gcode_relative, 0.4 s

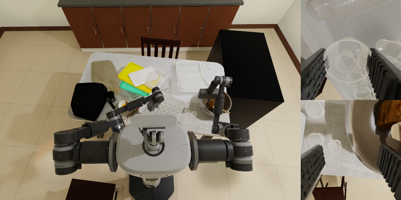R 484 -433 199, 2 -1 -100, -3 -100 1, 57. L 460 -33 113, 0 -1 -100, 70 -71 0, 40. Camera -179 15 1399, 49 -1 -87, -2 -100 0

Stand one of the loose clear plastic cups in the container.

T1 G91 G1 X0.0 Y0.0 Z0.0 A0.0 B0.0 C0.0 S55.6
T2 G91 G1 X0.3 Y1.0 Z-22.1 A0.0 B0.0 C0.0 S38.6
